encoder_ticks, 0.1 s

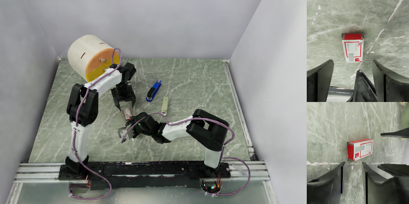R joints 62 105 44 29 2 -64, 251 75 44, 44 72 -53, 60 20 77, 26. L joints -28 123 101 -69 -1 -45, 331 110 57, -1 1 -100, 30 -95 -1, 60. Camera -186 4 948, 52 -4 -85, -2 -100 4
2750,3241,2543,2377,2074,1316,26,1732,3452,3198,1264,2037,1540,60

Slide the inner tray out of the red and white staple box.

2753,3244,2548,2386,2078,1312,26,1732,3452,3198,1264,2037,1540,60
